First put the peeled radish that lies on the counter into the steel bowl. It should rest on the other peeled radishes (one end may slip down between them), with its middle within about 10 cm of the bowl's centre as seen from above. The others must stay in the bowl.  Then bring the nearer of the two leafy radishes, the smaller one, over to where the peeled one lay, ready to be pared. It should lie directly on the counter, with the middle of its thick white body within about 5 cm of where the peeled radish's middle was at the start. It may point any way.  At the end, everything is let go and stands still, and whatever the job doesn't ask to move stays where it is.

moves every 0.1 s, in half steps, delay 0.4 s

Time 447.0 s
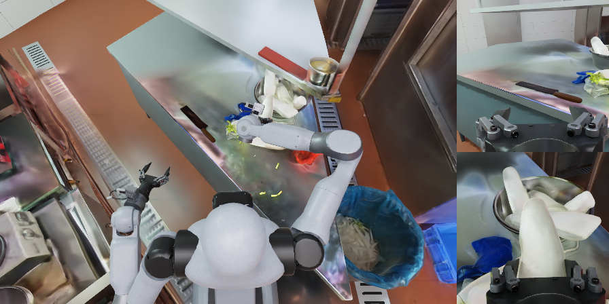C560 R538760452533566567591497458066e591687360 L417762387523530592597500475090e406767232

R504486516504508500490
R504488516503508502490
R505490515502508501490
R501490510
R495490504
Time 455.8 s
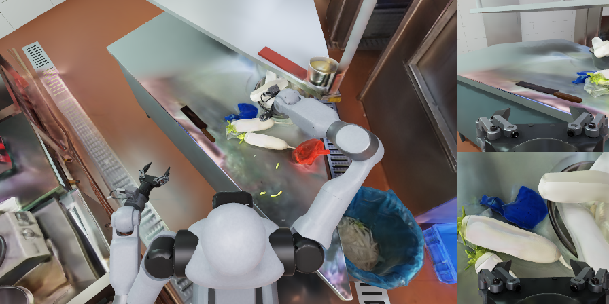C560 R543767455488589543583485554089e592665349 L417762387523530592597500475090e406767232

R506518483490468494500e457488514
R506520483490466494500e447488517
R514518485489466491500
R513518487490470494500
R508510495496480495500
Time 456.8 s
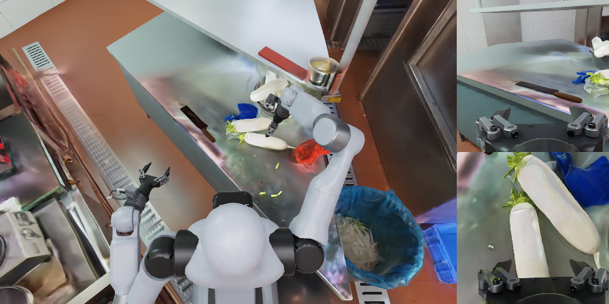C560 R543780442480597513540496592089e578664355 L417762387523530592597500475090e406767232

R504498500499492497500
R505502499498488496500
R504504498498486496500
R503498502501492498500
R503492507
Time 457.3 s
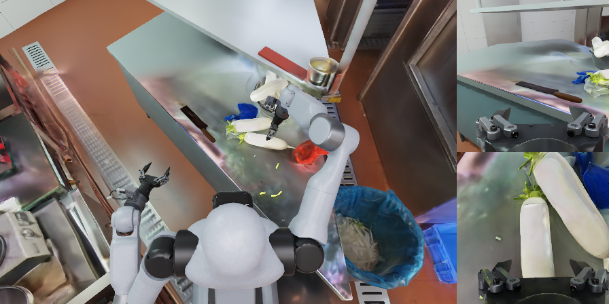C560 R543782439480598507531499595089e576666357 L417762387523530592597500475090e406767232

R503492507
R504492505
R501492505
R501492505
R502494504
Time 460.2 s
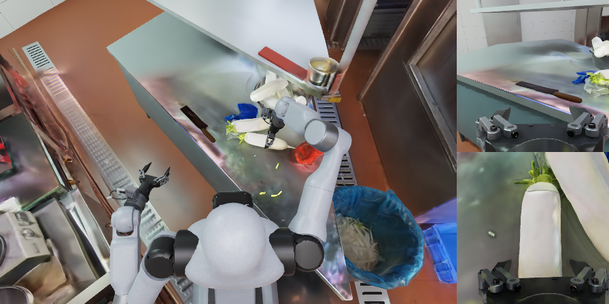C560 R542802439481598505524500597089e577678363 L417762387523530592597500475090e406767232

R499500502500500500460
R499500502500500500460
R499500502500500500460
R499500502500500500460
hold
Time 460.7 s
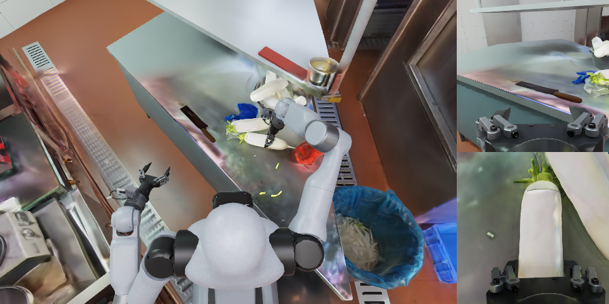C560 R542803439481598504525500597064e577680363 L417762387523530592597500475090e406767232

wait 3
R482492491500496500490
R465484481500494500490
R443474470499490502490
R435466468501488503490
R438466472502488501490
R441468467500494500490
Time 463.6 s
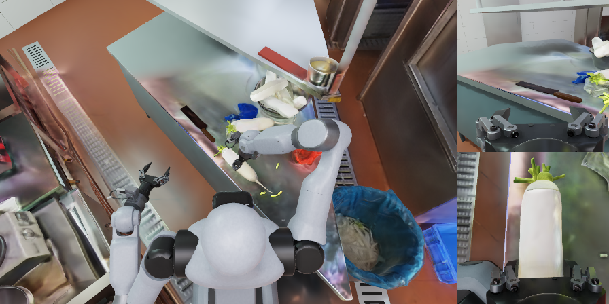C560 R505798399487598514573500568064e567658354 L417762387523530592597500475090e406767232

R494512494
R493510496
R494510499
R496510500e514518508
R497504501e516514505
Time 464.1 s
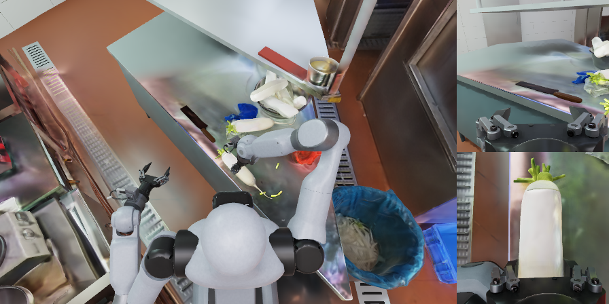C560 R504802397488598514575500566064e568661356 L417762387523530592597500475090e406767232

hold
hold
hold
R498502499499502502527
R498502499499502502527
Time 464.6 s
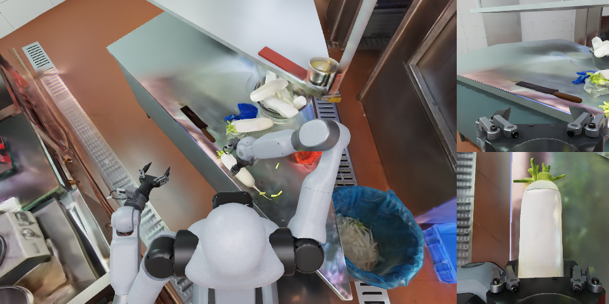C560 R504803396487598514575500566064e569663357 L417762387523530592597500475090e406767232

R501502498500500500523
R501500498500500500507
hold
hold
hold
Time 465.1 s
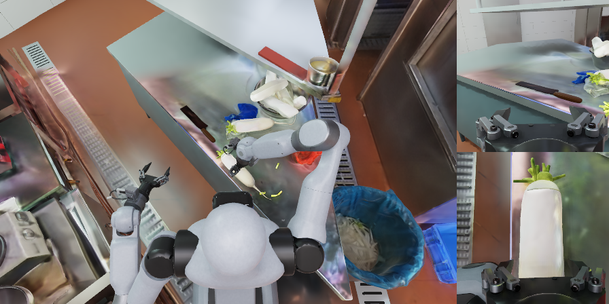C560 R504804396487598514575500566089e570663357 L417762387523530592597500475090e406767232

R501478498
R504456498
R504428498
R504412493
R503404495
R504406493
R503424495
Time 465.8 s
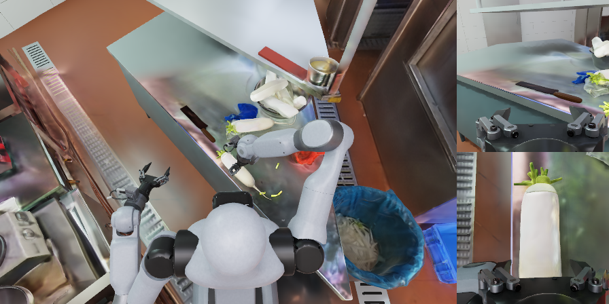C560 R505796396487598514575500566089e572659353 L417762387523530592597500475090e406767232

R500440496
R500470496e488472474
R498490499e483480485
R504502500
hold
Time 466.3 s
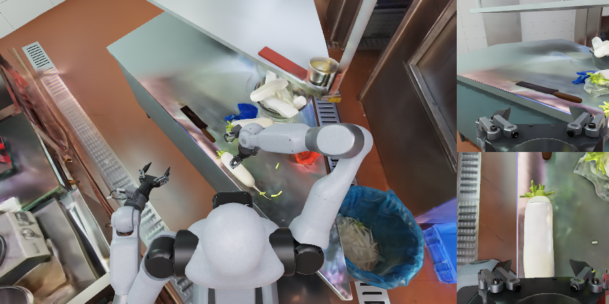C560 R506775394487598514575500566089e576648343 L417762387523530592597500475090e406767232

hold
hold
hold
hold
hold
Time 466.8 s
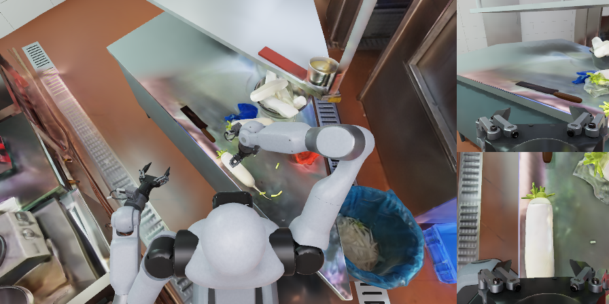C560 R506774394487598514575501566089e574646340 L417762387523530592597500475090e406767232

hold
hold
hold
hold
hold
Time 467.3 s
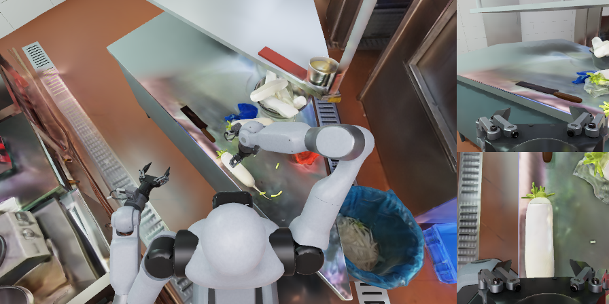C560 R506774394487598514575501566089e574646340 L417762387523530592597500475090e406767232

hold
hold
hold
hold
hold
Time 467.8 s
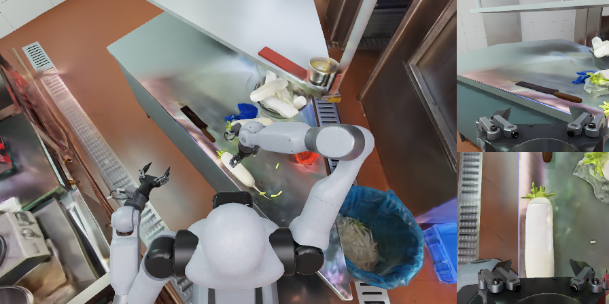C560 R506774394487598514575500566089e574646340 L417762387523530592597500475090e406767232

done
